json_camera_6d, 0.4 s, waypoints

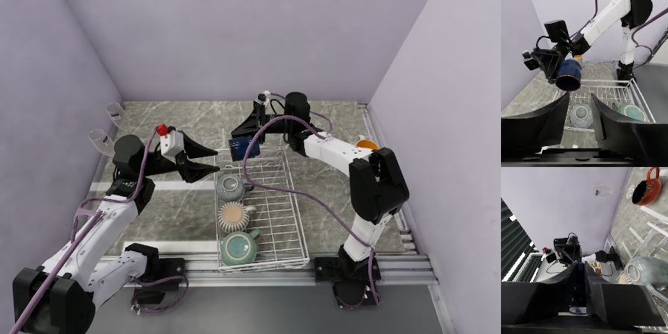R -42 -100 716, -100 -1 4, 4 49 87, 15. L -97 -20 646, 98 -18 9, 20 87 -45, 45. Camera 854, 1 -51 -86
{"right": {"position": [-0.042, -0.100, 0.716], "rotation": [0.027, -0.870, 0.492, 0.036, 0.492, 0.870], "gripper": 0.015}, "left": {"position": [-0.097, -0.020, 0.646], "rotation": [-0.008, -0.459, -0.889, 0.201, 0.870, -0.451], "gripper": 0.045}}

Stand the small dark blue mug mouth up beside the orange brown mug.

{"right": {"position": [-0.042, -0.103, 0.710], "rotation": [0.025, -0.881, 0.473, 0.021, 0.473, 0.881], "gripper": 0.000}, "left": {"position": [-0.097, -0.022, 0.649], "rotation": [-0.009, -0.469, -0.883, 0.227, 0.859, -0.458], "gripper": 0.045}}
